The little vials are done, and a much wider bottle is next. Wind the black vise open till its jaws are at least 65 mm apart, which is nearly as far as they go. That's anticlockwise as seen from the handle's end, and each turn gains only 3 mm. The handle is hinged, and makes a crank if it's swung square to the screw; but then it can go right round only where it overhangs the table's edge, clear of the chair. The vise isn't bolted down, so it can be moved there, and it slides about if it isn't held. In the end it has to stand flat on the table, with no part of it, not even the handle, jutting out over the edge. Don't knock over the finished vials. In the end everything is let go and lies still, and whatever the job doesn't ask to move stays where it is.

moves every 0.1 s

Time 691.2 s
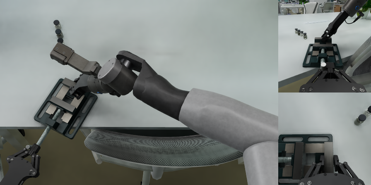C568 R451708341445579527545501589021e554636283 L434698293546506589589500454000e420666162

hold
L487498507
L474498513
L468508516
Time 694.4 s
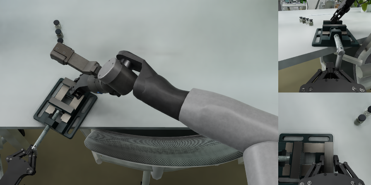C568 R451708341445579527545500589021e554636283 L425718297546505589589502454000e418675173

L532508482
L532494482
L530485483
L523474486
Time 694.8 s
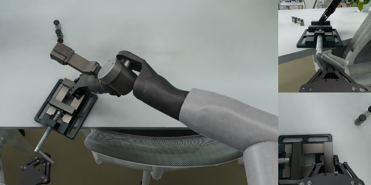C568 R451708341445579527545501589021e554636283 L437716291545506589589501454000e424671165

L517468490
L505465497
L496464501
L484467508
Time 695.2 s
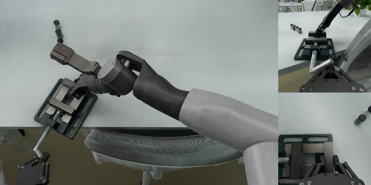C568 R451708341445579527545501589021e554636283 L438703290546506588589500454000e424666161

L477473511
L471484514
L469493516
L469508516
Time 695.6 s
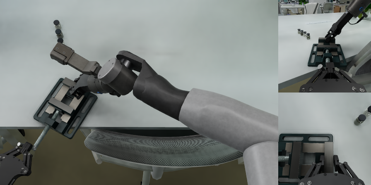C568 R451708341445579528545500589021e554636283 L428698295547505588588500453000e417667164

L470517515
L477527511
L483533507
L496537501
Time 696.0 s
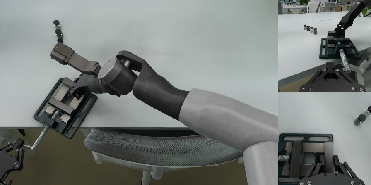C568 R451708341445579528545500589021e554636283 L420707299546504589589501454000e414672171

L505538496
L517534490
L524529486
L529517483
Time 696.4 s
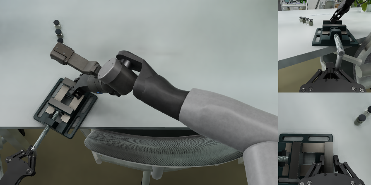C568 R451708341445579527545501589021e554636283 L426719296546505589589502454000e419675172

L532508482
L532494482
L530485483
L523474486
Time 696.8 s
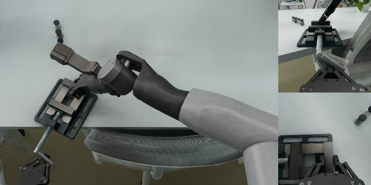C568 R451708341445579527545501589021e554636283 L437716290545506589589501454000e425671165

L517468490
L505465497
L495464501
L484467508
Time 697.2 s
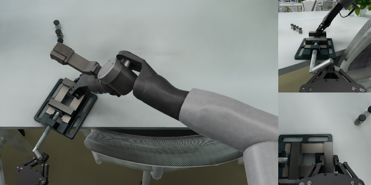C568 R451708341445579527545500589021e554636283 L438703289546506589589500454000e425666160

L477473511
L485485508
L495494503
hold
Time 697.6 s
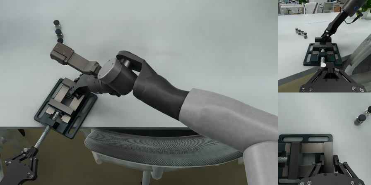C568 R451708341445579528545500589021e554636283 L433698291546505589589500454000e421665161

hold
L487499507
L474499513
L468508516
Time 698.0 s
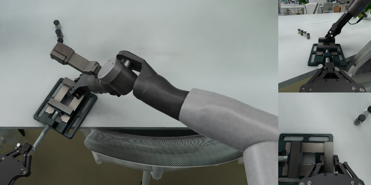C568 R451708341445579528545500589021e554636283 L427698295547505588588500453000e418667164

L469517515
L477527511
L484533507
L497537500
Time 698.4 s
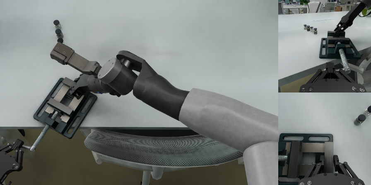C568 R451708341445579528545500589021e554636283 L420707298546504589589501454000e415672171

L505539496
L516535490
L524529486
L530517483
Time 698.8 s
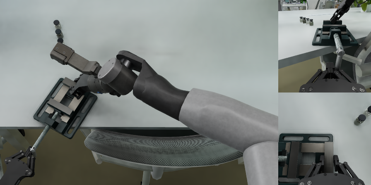C568 R451708341445579527545501589021e554636283 L426718295546505589589502454000e419674172

L532508481
L532494482
L530485483
L523474487
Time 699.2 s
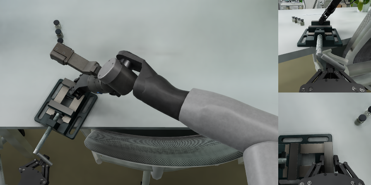C568 R451708341445579527545501589021e554636283 L437715289545506589589501454000e425671165

L516468490
L505465496
L496464501
L484467508
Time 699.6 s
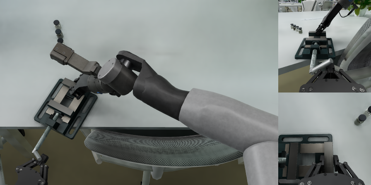C568 R451708341445579527545501589021e554636283 L438703288546506588589500454000e424665160

L477473512
L472485514
L469494516
L468508516
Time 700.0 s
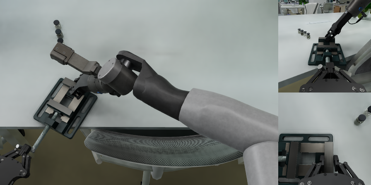C568 R451708341445579528545500589021e554636283 L427698294547505588588500453000e418666163

L470517515
L477527511
L484533507
L497537501
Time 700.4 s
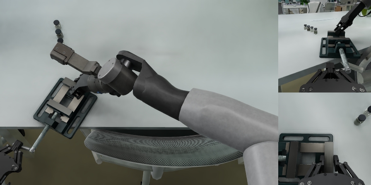C568 R451708341445579528545500589021e554636283 L419707298546504589589501454000e415672170

L505538496
L516534490
L524529486
L530517483
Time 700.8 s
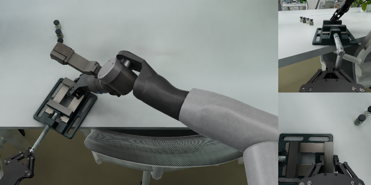C568 R451708341445579527545501589021e554636283 L425718294546505589589502454000e419674171

L532508481
L532495482
L530485483
L523474487
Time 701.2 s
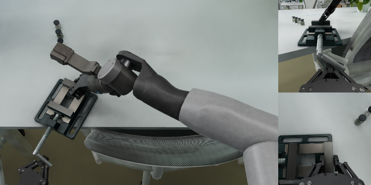C568 R451708341445579527545501589021e554636283 L436715289545506589589501454000e425670164

L517468490
L505465496
L495464501
L484467508
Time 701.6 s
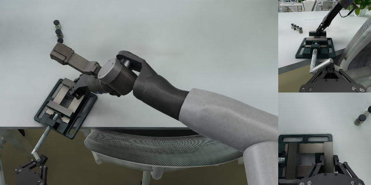C568 R451708341445579527545501589021e554636283 L437703288546506589589500454000e424665159

L478474512
L472485514
L469493516e477504513
L468508516
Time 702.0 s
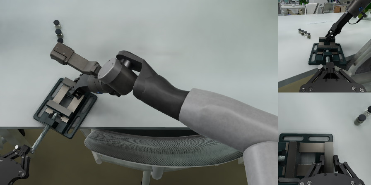C568 R451708341445579528545500589021e554636283 L427697293547505588588500453000e417666163

L470518515
L477528510
L484533507
L497537501
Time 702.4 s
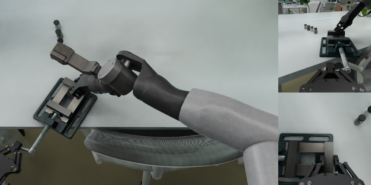C568 R451708341445579528545500589021e554636283 L419707297546504589589501454000e414671170

L505538496
L517534490
L524529486
L530517483
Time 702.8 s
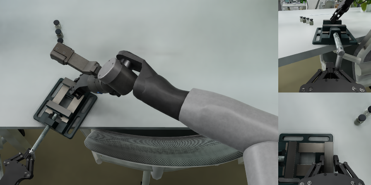C568 R451708341445579527545501589021e554636283 L425719294546505589589502454000e418673171

L532508482
L532494482
L530484483
L523474486
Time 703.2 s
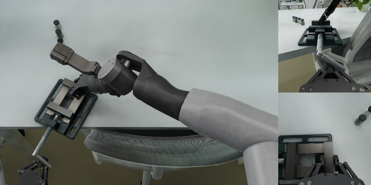C568 R451708341445579527545501589021e554636283 L436715288545506589589501454000e424670164

L517468490
L505465497
L495464502
L484467508
